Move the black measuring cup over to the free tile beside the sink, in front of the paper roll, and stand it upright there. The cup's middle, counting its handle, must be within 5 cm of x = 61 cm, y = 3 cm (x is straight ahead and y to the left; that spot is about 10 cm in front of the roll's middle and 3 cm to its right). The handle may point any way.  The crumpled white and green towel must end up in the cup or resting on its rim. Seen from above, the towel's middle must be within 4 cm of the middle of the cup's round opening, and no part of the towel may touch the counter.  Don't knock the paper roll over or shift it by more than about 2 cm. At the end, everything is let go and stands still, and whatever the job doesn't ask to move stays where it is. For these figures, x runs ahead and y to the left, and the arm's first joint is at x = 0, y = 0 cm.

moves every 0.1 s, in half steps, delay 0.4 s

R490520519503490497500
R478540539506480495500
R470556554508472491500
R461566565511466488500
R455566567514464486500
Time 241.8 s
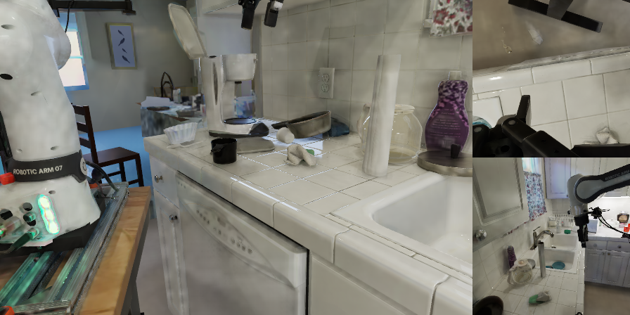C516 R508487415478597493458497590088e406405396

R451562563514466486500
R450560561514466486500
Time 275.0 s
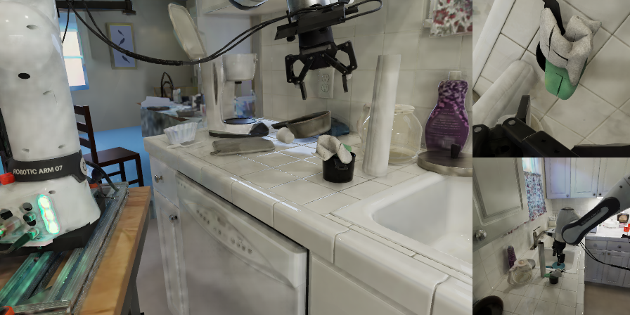C516 R548522435522597505411518541088e430408403

R497498497
hold
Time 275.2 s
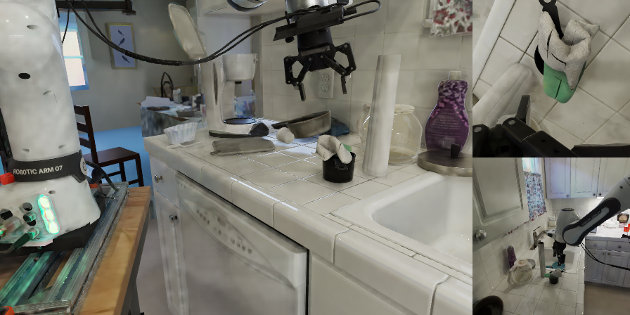C516 R547523435522597504411519541088e430408403

hold
hold
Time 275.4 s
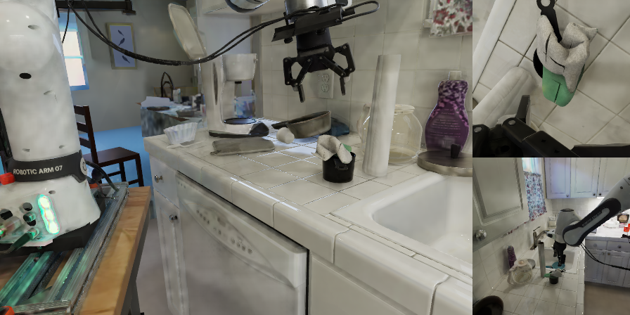C516 R547524434521598502411519542088e430408403

hold
hold
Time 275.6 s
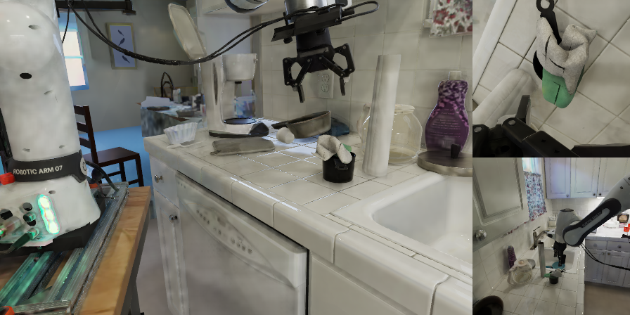C516 R547524434521598502411519542088e430408403

hold
hold
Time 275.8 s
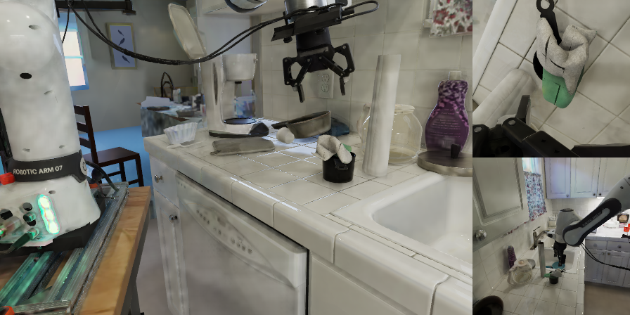C516 R547523434521598502411519542088e430408403

hold
hold
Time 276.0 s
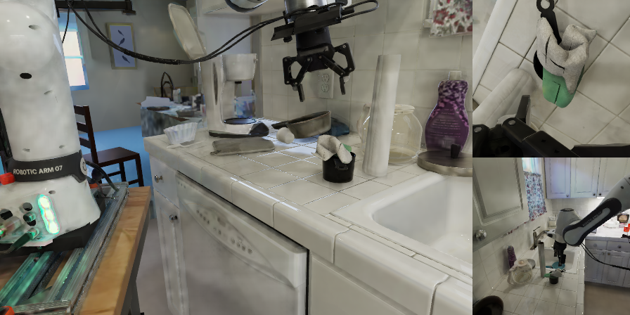C516 R547523434521598502411519542088e430408403

hold
hold
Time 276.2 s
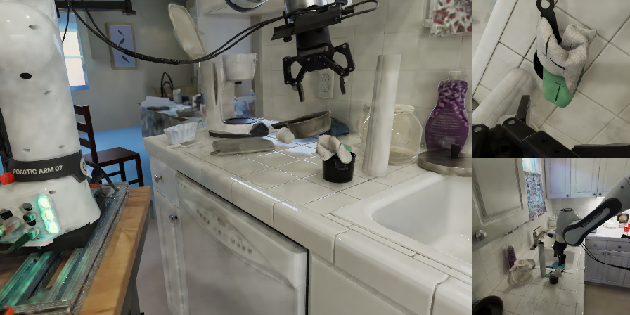C516 R547523434521598502411519542088e430408403

hold
hold
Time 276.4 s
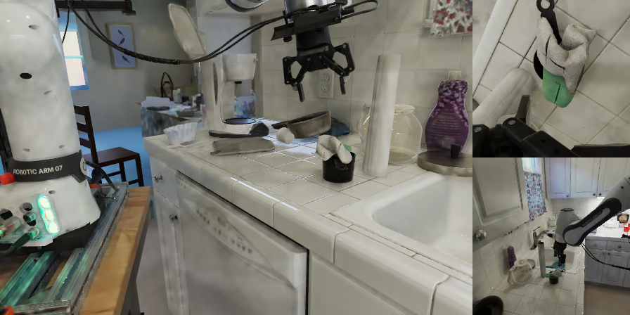C516 R547523434521598502411519542088e430408403

hold
hold
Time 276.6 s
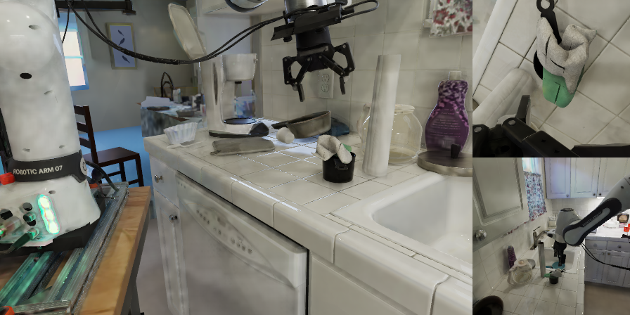C516 R546523434521598502411519542088e430408403

hold
hold
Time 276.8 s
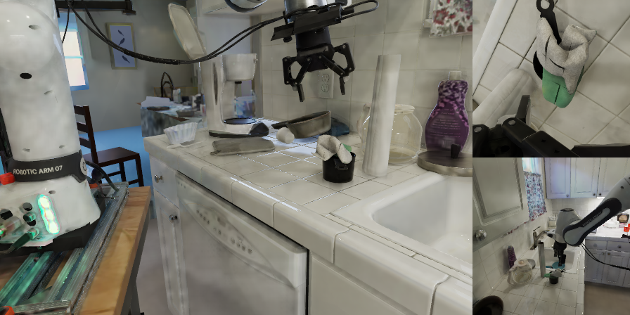C516 R546523434521598502411519542088e430408403

done
